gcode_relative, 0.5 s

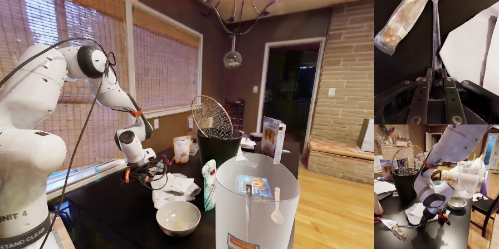R 507 199 16, 41 24 -88, 51 -86 0, 18. Camera -6 -596 531, 71 68 -20, 70 -72 2

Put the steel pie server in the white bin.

G91 G1 X4.4 Y-22.1 Z56.2 A3.8 B2.4 C-0.8 S0.0
